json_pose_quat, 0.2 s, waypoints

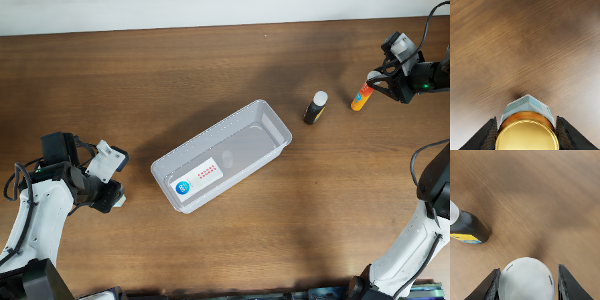R 479 -344 148, 43 54 -72, 75 -66 -4, 36. L 265 275 63, 21 -18 -96, -49 -87 5, 39. Camera 36 25 893, 36 -1 -93, -5 -100 0
{"right": {"position": [0.479, -0.344, 0.148], "rotation": [0.173, -0.847, -0.377, -0.333], "gripper": 0.036}, "left": {"position": [0.265, 0.275, 0.063], "rotation": [0.060, 0.958, -0.249, 0.127], "gripper": 0.039}}

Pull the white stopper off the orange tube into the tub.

{"right": {"position": [0.443, -0.313, 0.200], "rotation": [0.174, -0.825, -0.417, -0.339], "gripper": 0.000}, "left": {"position": [0.286, 0.258, 0.135], "rotation": [0.025, 0.973, -0.152, 0.173], "gripper": 0.000}}
